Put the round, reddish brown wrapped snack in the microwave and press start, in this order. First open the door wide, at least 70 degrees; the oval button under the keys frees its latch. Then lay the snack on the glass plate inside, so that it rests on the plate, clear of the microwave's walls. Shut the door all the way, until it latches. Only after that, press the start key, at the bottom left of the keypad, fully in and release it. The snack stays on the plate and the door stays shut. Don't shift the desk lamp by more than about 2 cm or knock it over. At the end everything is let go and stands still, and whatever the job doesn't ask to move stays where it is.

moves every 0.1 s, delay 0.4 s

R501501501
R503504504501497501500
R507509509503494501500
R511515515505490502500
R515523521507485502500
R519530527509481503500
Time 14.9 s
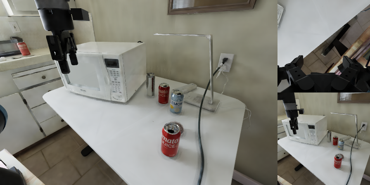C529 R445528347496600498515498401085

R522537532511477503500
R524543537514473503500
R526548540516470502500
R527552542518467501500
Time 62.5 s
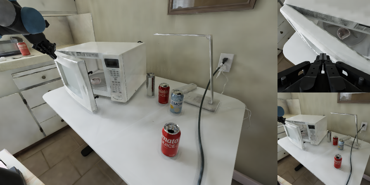C529 R382535428506587549599500488001

R522501491
R523501491499498501499
R523501491
R523501490
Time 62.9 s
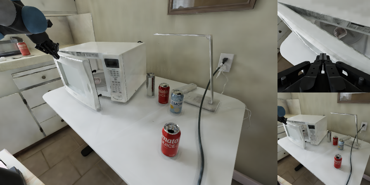C529 R387535426506587549599500489001

R517501492
R518501492
R518501492499499500499
R520501491
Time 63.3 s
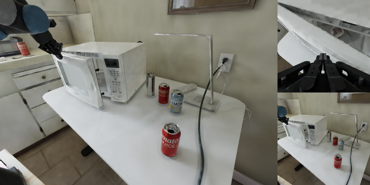C529 R392535425505587549599500490001

R521501491
R522501491
R523501491499499500499
R523501491
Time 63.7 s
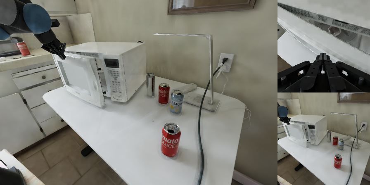C529 R397535423504587548600500491001

R518501492
R517501492499498500499
R518501492
R519501491
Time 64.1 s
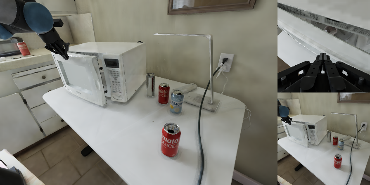C529 R402535422504588548600500491001

R521501491
R522501491
R523501491499499501499
R523501491
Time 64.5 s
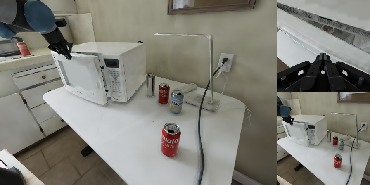C529 R407535420504588548600500492001

R517501492
R517501494
R518501496
R520501498
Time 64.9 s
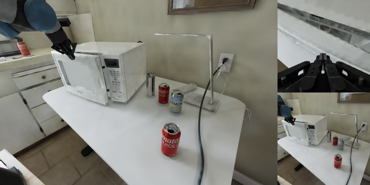C529 R412535418504588547600500493001

R522501499
R519501500
R518501502
R517501504
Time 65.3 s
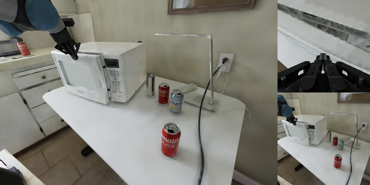C529 R417535417503588547600500494001

R514500506
R512500508
R510500509
R509500509
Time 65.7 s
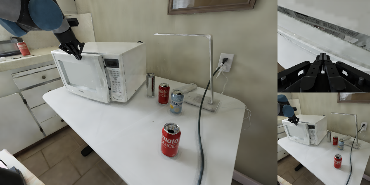C529 R422535417503588547600500494001

R508500509
R507500509
R506500508
R505499507
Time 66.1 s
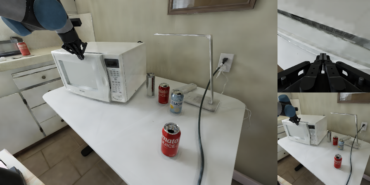C529 R424536419502588547600501494001

R504499505
R503499504
R503499503
R502499503
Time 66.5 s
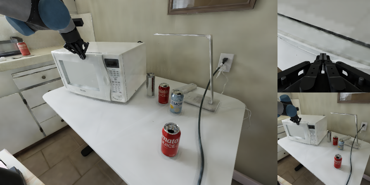C529 R426536421502588547600501494001

R502499502
R502499502
R500496497505497499499
R499492493510493499499
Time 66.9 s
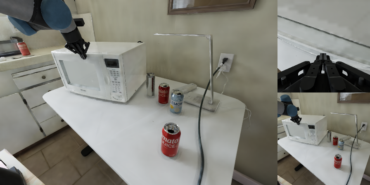C529 R426536422502588547600501494001

R498490490513491499499
R496487486516490500499
R495486484518489500499
R494486483517489501499
R495489486513491500499
R496493490509494500499
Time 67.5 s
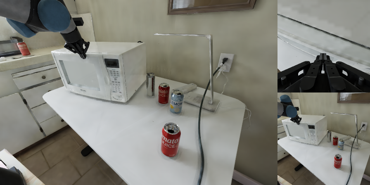C529 R426534421501586552600500498001

R497496494505497500499
R498498496503498500499
R499500498
hold
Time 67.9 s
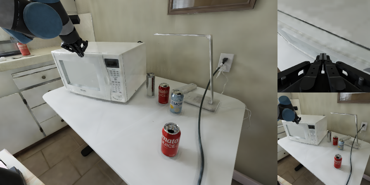C529 R425531417495578563600500507001

hold
hold
hold
hold
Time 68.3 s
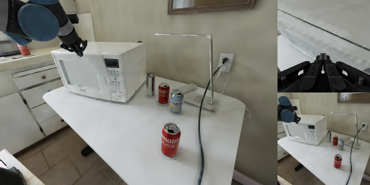C529 R425530416494576565600500509001

hold
R509512499
R531545494499499500499
R557587483498497500499
R576624467499495500499
R564608469499496500499
R562616456501496501499
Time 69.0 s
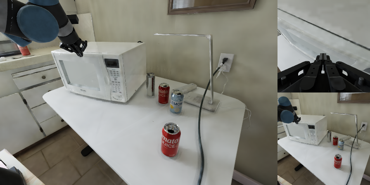C529 R425531416494575565600500509001

R551608450502497501499
R539591454503497501499
R526565465502498501499
R514540477
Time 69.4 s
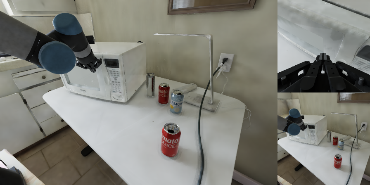C529 R440555411492576564599500512001

R507521487
R503510494
R501505497
R501503499
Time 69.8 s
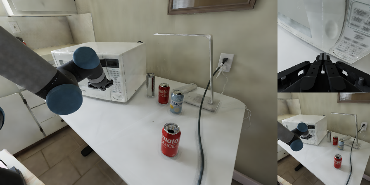C529 R451577400490575565599500515001

hold
hold
hold
hold
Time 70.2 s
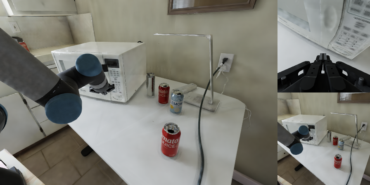C529 R452580398490575566599500515001

hold
hold
R503502505
R505506509
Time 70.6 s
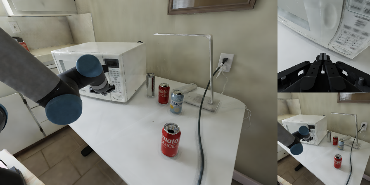C529 R452581398489575566599501515001

R508509512
R509511514
R510511515
R508509512
R507508511
R507508510
R507508510
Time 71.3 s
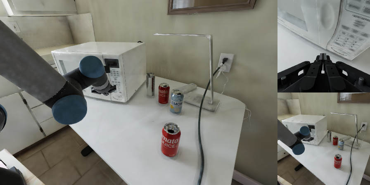C529 R453583400489575566599501515001

R507508510
R506507509
R506507509
R505506508
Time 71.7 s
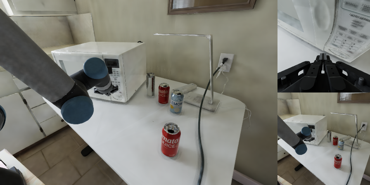C529 R455585403489575566599501515001

R505505507
R505505507
R504504506
R504504505
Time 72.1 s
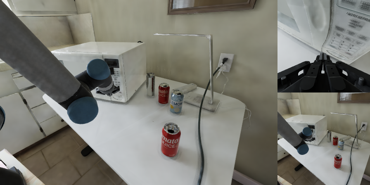C529 R457587405489575566599501515001

R503502505
R502502505
R502501505
R501500505
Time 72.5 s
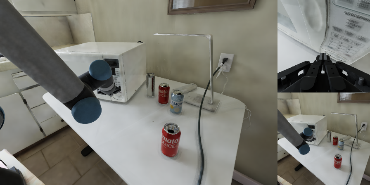C529 R458588407489575566599501515001

R501500505
R502500505
R502500505
R502500505
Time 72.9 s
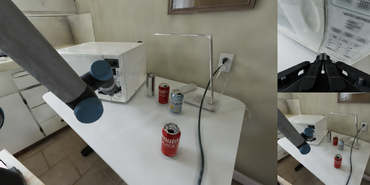C529 R458589408489575566599501515001

R502500504
R502500504
R502500504
R502500504
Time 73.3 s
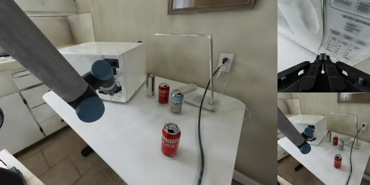C529 R459589409489575566599501515001

R502500503
R501500503
R501500503
R501500503
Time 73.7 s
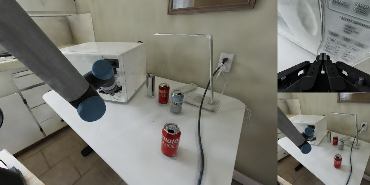C529 R459589410489575566599501515001

R501500502
R500500500
hold
hold
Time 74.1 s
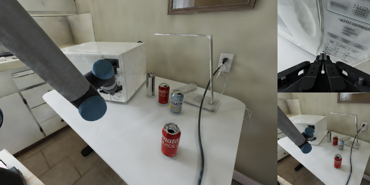C529 R459589410489575566599501515001

hold
R499499494
R498498488
R498497484
R498493481
R498490480
R499487479
R499486479
R499485479
R499489484
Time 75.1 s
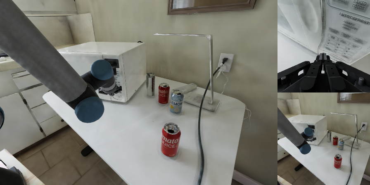C529 R459588407489575566599501515001

R499487484501500500540
R499486485501500500540
R500484484501500500540
R500483483500500500540
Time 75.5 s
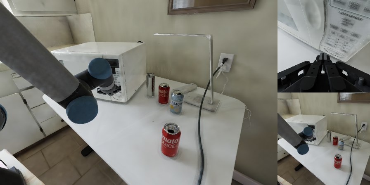C529 R459585402489575566599501515001

R500482483500500500540
R499482482500500500540
R499486486500500500540
R499490490500500500540
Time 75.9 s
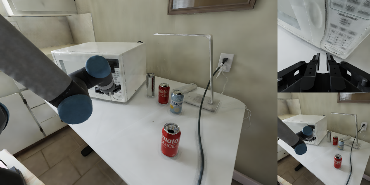C529 R459581399490574566599500515029

R499494494500500500532
R499497496500500500518
R499498498500500500505
R499499498
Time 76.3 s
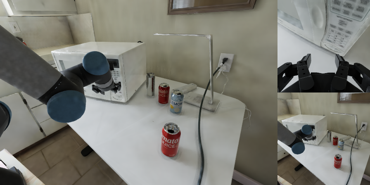C529 R459578395490574566599500515060

hold
hold
hold
hold
